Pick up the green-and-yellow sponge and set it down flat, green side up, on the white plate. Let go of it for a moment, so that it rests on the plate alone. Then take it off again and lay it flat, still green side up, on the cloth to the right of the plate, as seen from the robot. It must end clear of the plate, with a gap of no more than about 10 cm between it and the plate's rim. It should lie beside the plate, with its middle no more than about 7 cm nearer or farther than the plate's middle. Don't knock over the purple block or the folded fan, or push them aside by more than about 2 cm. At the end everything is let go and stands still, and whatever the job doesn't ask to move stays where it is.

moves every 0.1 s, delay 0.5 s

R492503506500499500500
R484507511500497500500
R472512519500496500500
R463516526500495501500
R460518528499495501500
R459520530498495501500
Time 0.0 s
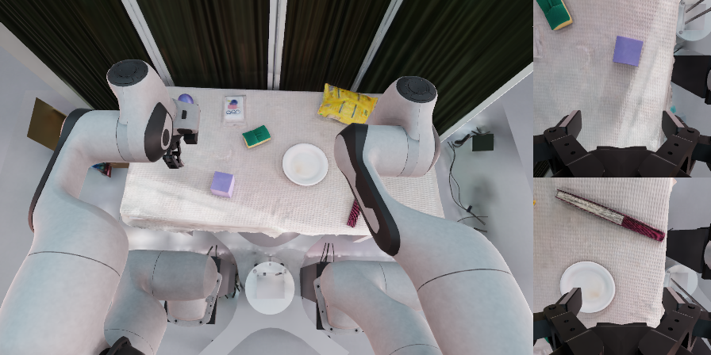C570 R566694332500600499499499400085e563608215 L441690340502600502499502400085e438608220

R458520531498496501500
R458520532498496501500
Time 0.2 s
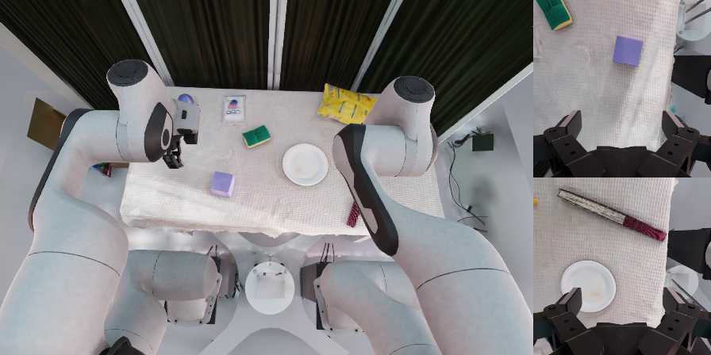C570 R564694333500600500500500400085e563607216 L441690340502600502499502400085e438608220

R457520533498496502500
R456521533498495502500
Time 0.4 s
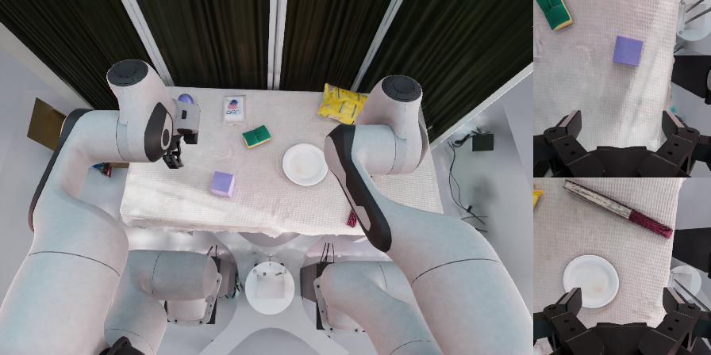C570 R561695335501600501503501400085e563607217 L441690340502600502499502400085e438608220

R457521533498495502500
R456521532498496502500
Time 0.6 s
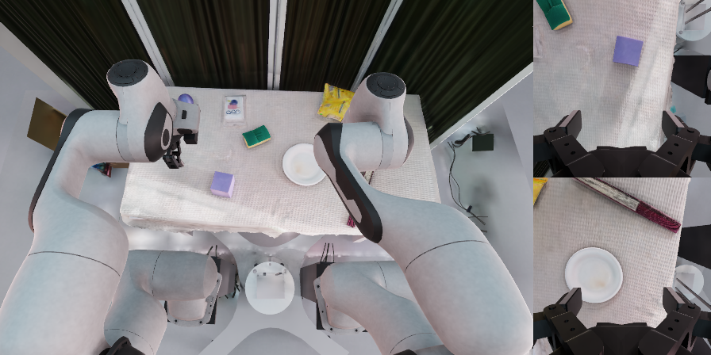C570 R554698340501600501507501400085e563604223 L441690340502600502499502400085e438608220

R456521532498496502500
R456521532498496502500
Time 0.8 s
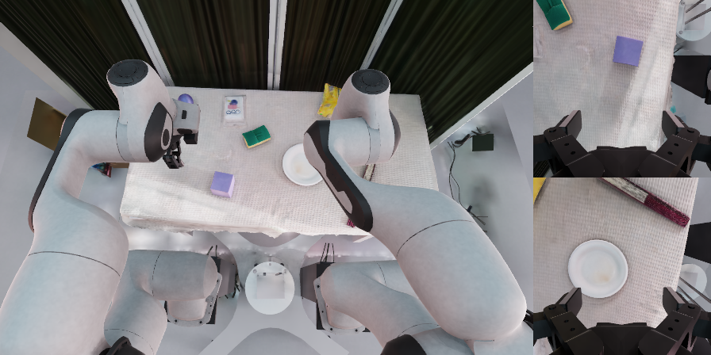C570 R550699343501600501509501400085e563603227 L441690340502600502499502400085e438608220

R455522533498496501500
R455522533498495501500
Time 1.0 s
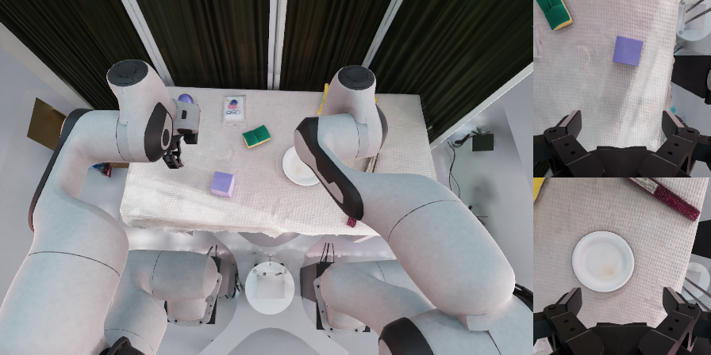C570 R545702347501600501512501401085e563601233 L441690340502600502499502400085e438608220

R456523533499495501500
R458524534499495500500
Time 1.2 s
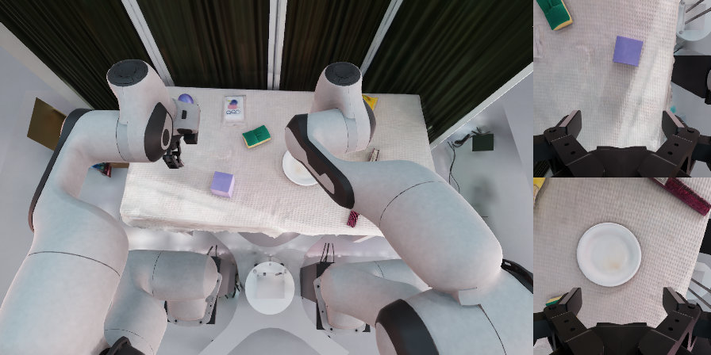C570 R538705351501600501516501401085e562600241 L441690340502600502499502400085e438608220

R460524534499495499500
R460525534499495499500
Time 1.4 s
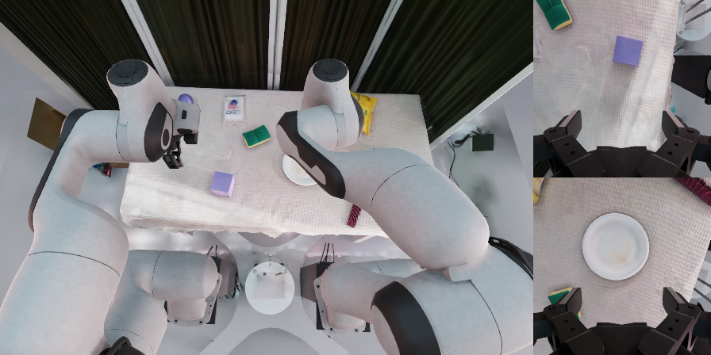C570 R532707355501600501519500402085e561599248 L441690340502600502499502400085e438608220

R460526534499495499500
R460528534499495499500
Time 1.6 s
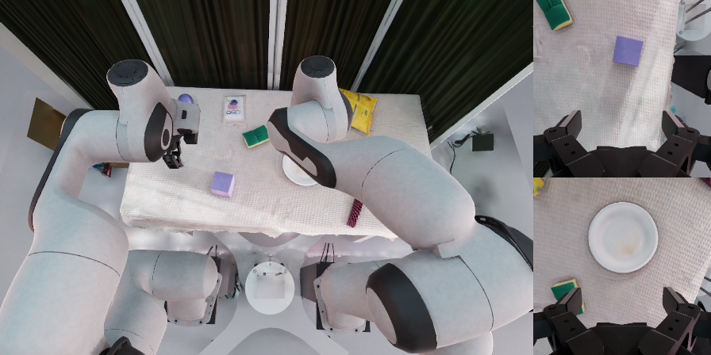C570 R525709359500600500522500402085e559599254 L441690340502600502499502400085e438608220

R460528534500495499500
R460530534500495500500
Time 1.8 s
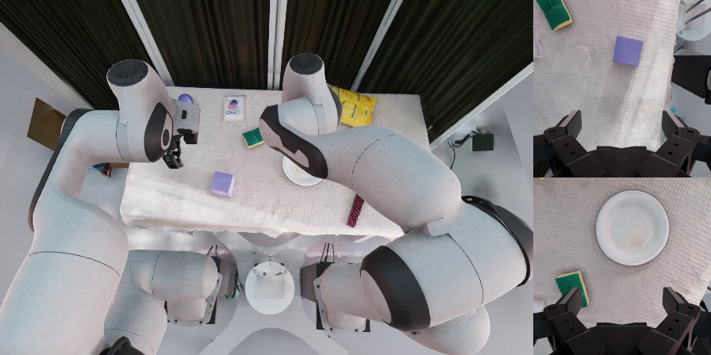C570 R519711363499600500525500403085e558600260 L441690340502600502499502400085e438608220

R460532533500495500500
R462533532500495500500
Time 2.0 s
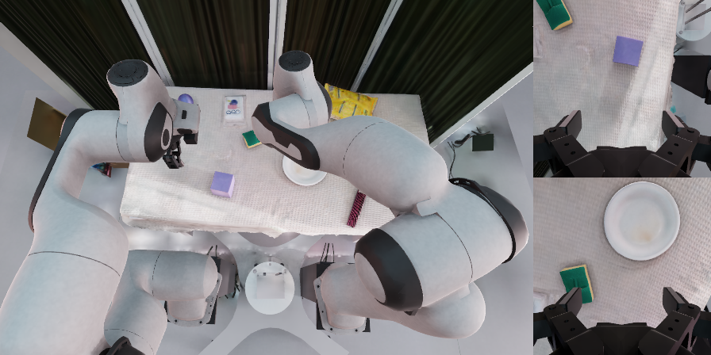C570 R514714367500600500527500404085e557601267 L441690340502600502499502400085e438608220

R465535530500495499500
R469534527500495499500
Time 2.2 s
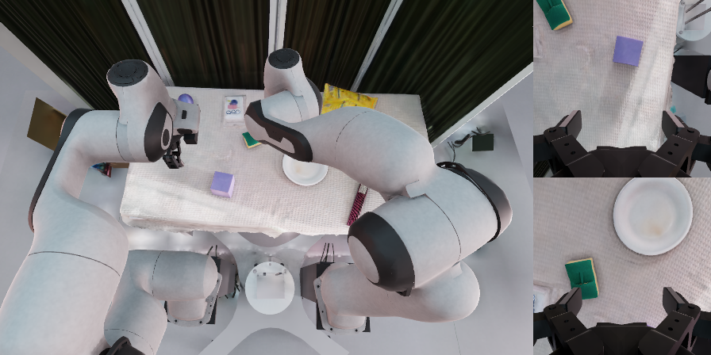C570 R510716369500600500530500404085e555602272 L441690340502600502499502400085e438608220

R474531523500496499500
R478527520
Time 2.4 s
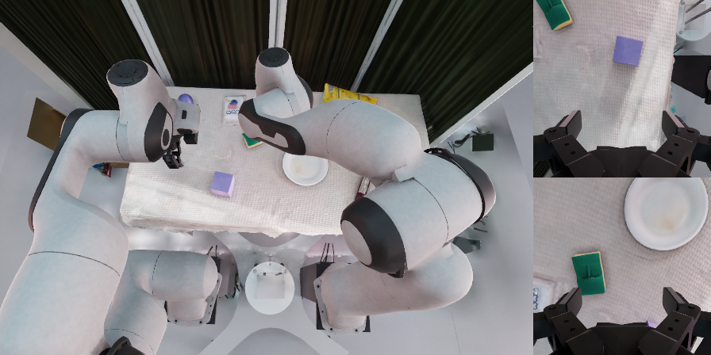C570 R503720374500600500533500406085e553605279 L441690340502600502499502400085e438608220

R485520516
R488517514500499500500
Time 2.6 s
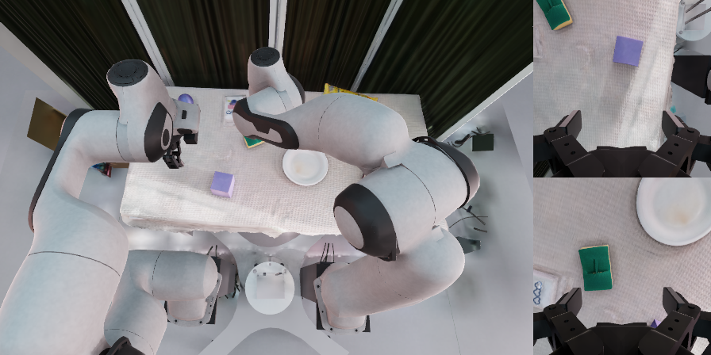C570 R499723377499600500535500406085e552607284 L441690340502600502499502400085e438608220

R491516512
R492515511501498499500
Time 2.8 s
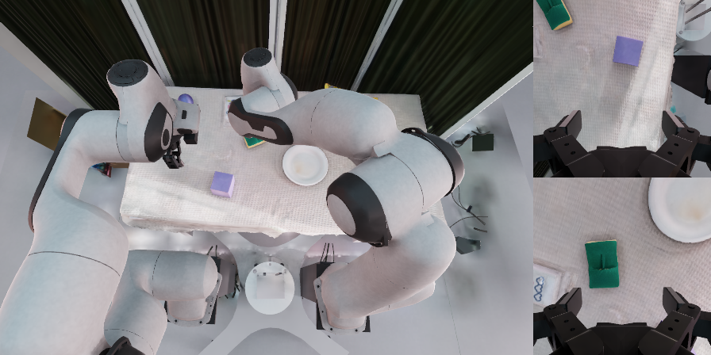C570 R494728380500600500539500408085e550610290 L441690340502600502499502400085e438608220

R492516510
R492516509
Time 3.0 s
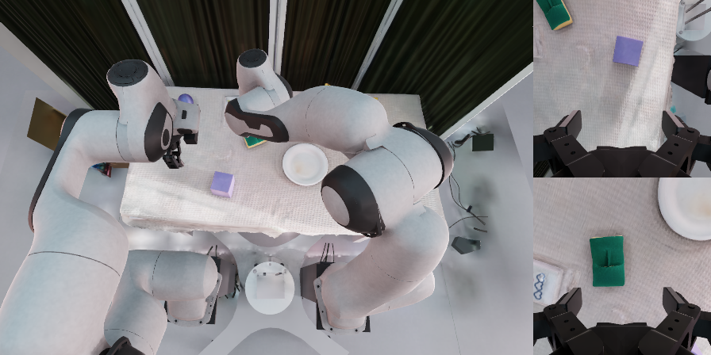C570 R492730382500600499540499408085e549612293 L441690340502600502499502400085e438608220

R492516508
R492516509501499499500
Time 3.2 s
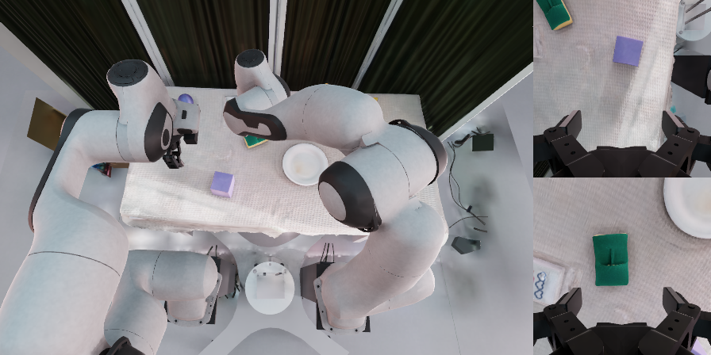C570 R490733384499600499540499409085e548614296 L441690340502600502499502400085e438608220

R494513508
R496511508
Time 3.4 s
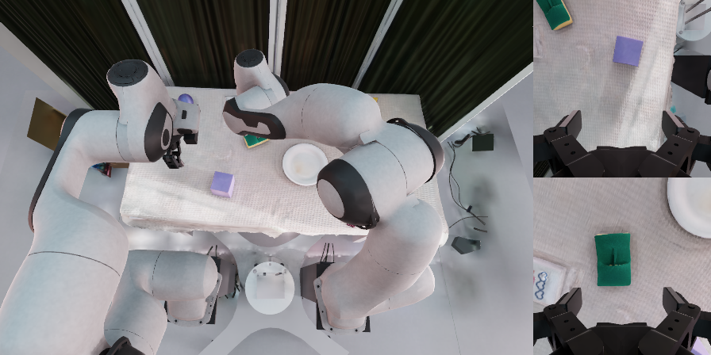C570 R490734384500600499541499409085e547615297 L441690340502600502499502400085e438608220

R497509507
R498507506
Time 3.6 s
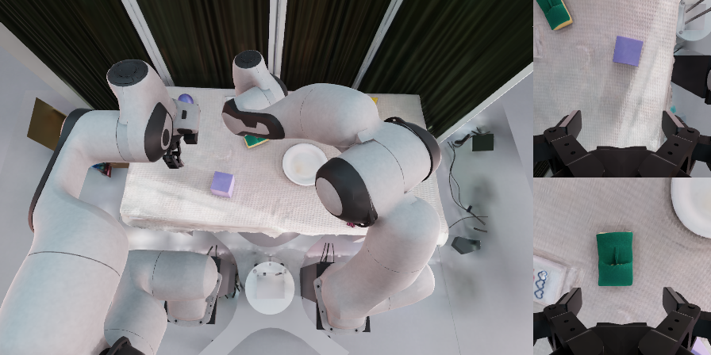C570 R489735385500600499542499409085e547616298 L441690340502600502499502400085e438608220

R498507506
R498507506
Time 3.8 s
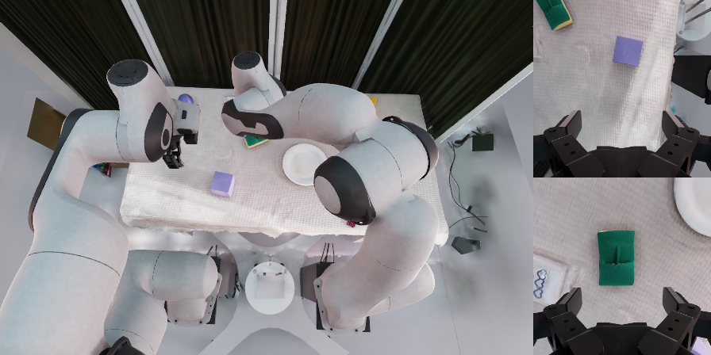C570 R488736385500600499542499409085e547617299 L441690340502600502499502400085e438608220

R498507505
R499505503
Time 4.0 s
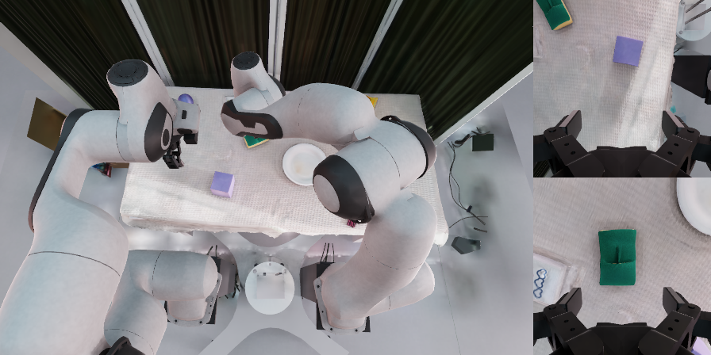C570 R487737385500600499543499410085e546617299 L441690340502600502499502400085e438608220

R500503502
hold
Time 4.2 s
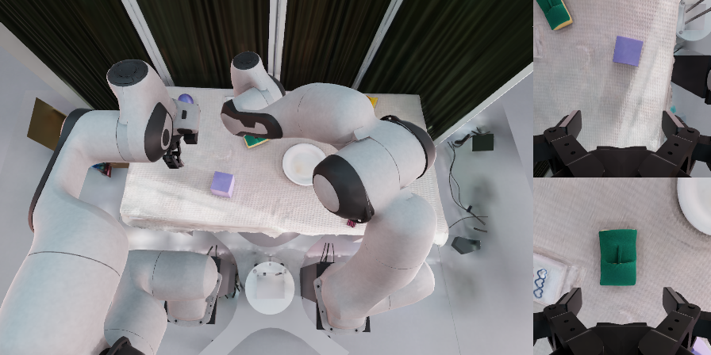C570 R487737386500600499543499410085e546618300 L441690340502600502499502400085e438608220

hold
R500498500
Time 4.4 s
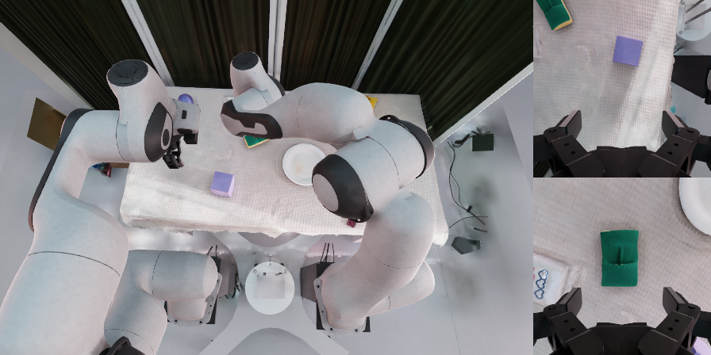C570 R487738386500600499543499410085e546618300 L441690340501600502499502400085e438608220

hold
hold
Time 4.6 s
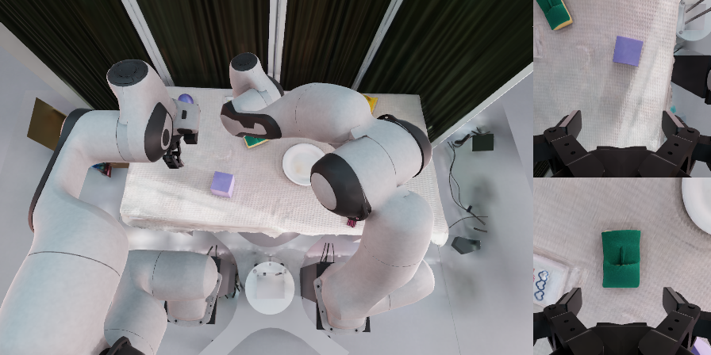C570 R487739387501600500543499410085e545619301 L441690340501600502499502400085e438608220

R501499498
R501499498
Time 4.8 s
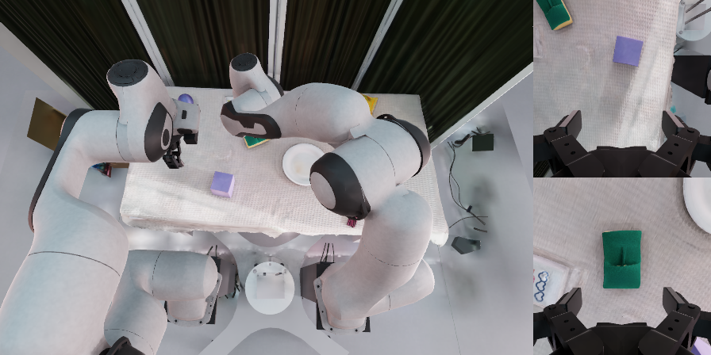C570 R487739387501600500542499409085e545619301 L441690340501600502499502400085e438608220

R501499498
R501499498
